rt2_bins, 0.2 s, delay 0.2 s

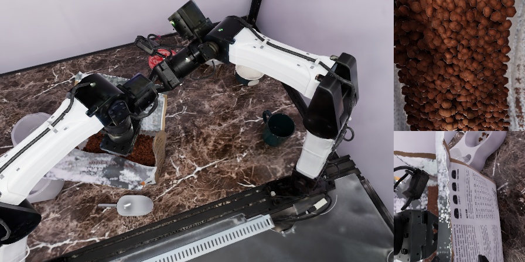R 321 -47 260, -4 85 -52, 65 -38 -66, 31. L 236 54 169, 11 8 -99, 84 -55 4, 28. Camera -72 -34 790, 41 -15 -90, -32 -95 1

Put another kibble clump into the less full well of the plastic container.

0 128 128 128 128 128 128 170 127 129 121 131 132 128 179
